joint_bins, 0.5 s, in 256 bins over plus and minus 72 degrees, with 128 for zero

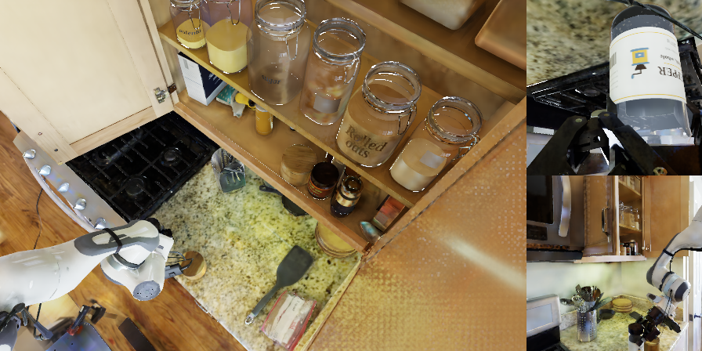R joints 27 10 -18 -143 103 141 -143, 499 165 142, 37 64 -67, -86 50 0, 59. Camera 463 -385 1361, 34 31 -89, 68 -73 1

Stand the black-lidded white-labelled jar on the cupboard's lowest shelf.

127 94 128 119 102 150 169 53
